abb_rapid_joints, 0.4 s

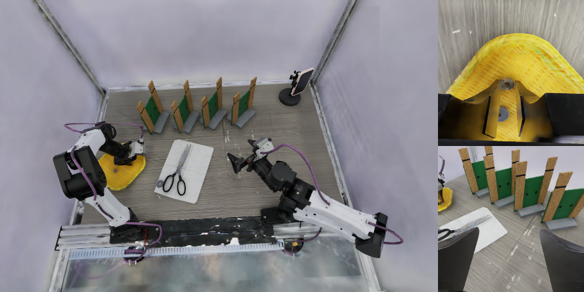R joints 53 25 21 4 23 0, 208 -137 242, 86 50 1, 50 -86 0, 87. L joints 13 106 68 -57 24 104, 310 339 25, 1 -41 -91, -100 0 -1, 19. Camera -154 -35 977, 46 -3 -89, -11 -99 -2
T_ROB_R: MoveAbsJ [52.8,25.0,21.4,4.4,23.1,-0.3], vmax, fine, tool0;
T_ROB_R: g_MoveTo 87.0;
T_ROB_L: MoveAbsJ [12.9,105.7,68.0,-57.1,23.6,104.3], vmax, fine, tool0;
T_ROB_L: g_MoveTo 19.2;

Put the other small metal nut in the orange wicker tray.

T_ROB_L: MoveAbsJ [13.3,105.6,68.0,-57.5,22.4,105.0], vmax, fine, tool0;
T_ROB_L: g_MoveTo 0.0;
